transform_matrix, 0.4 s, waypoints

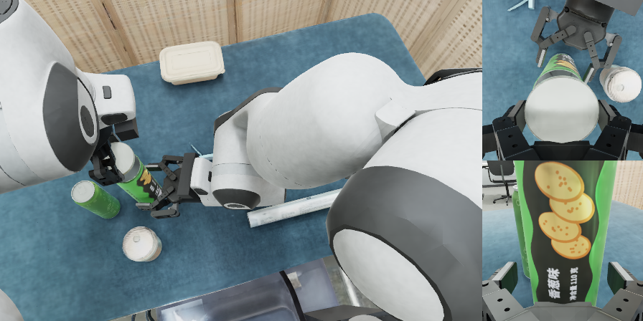R 432 181 89, 26 93 -26, 96 -27 -1, 84. L 433 188 252, 1 2 -100, -100 -9 -1, 66. Camera 165 -6 776, 39 -6 -92, -18 -98 -1
right matrix: 0.074 0.963 0.258 0.432 0.246 -0.269 0.931 0.181 0.967 -0.006 -0.257 0.089; gripper: 0.084
left matrix: 0.088 -0.996 0.006 0.433 -0.996 -0.088 0.017 0.188 -0.017 -0.008 -1.000 0.252; gripper: 0.066

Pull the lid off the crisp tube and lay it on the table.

right matrix: 0.062 0.966 0.251 0.434 0.232 -0.258 0.938 0.186 0.971 0.000 -0.240 0.099; gripper: 0.085
left matrix: 0.086 -0.996 -0.003 0.436 -0.996 -0.086 0.006 0.188 -0.006 0.003 -1.000 0.250; gripper: 0.026
